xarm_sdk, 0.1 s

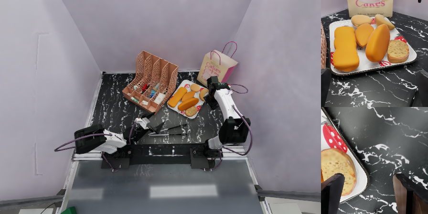R 285 -334 166, 22 -40 -89, -89 -45 -2, 49. L 174 30 191, 65 -72 24, -74 -67 -1, 88. Camera -196 10 951, 51 0 -86, 0 -100 -1
right.set_servo_cartesian([284.8, -334.2, 165.5, -179.0, -27.0, -63.7])
right.set_gripper_position(464)
left.set_servo_cartesian([173.8, 29.8, 191.2, -1.3, -76.0, 133.5])
left.set_gripper_position(825)

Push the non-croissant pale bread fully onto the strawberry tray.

right.set_servo_cartesian([277.9, -334.1, 168.7, -180.6, -26.3, -62.0])
right.set_gripper_position(469)
left.set_servo_cartesian([173.9, 29.9, 191.5, -1.3, -75.9, 133.5])
left.set_gripper_position(831)
